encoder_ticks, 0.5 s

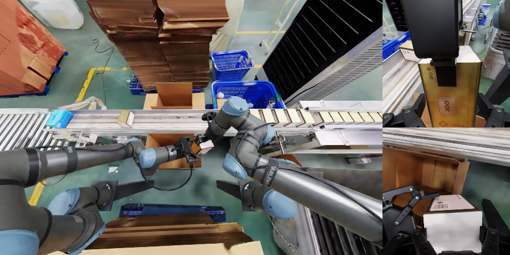R joints -34 -80 -125 -58 108 44, 279 -163 182, -16 26 -95, 20 -94 -29, 77. L joints -137 -114 -127 22 73 14, 268 -132 140, 28 -77 -57, -94 -34 0, 87. Camera 118 -94 779, 40 1 -92, 0 -100 -1
1657,1134,630,1389,3271,2543,77,486,753,606,2303,2876,2205,87

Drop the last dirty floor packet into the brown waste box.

1657,1134,631,1388,3271,2543,37,497,795,572,2291,2867,2212,88
